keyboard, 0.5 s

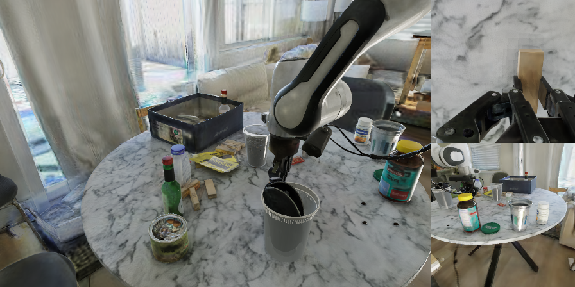R 163 460 633, -1 100 -1, -51 -1 -86, 24. Camera 499, -1 45 89, 100 3 0

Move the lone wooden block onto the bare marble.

> d74 f6 s10 q12 l1 x24
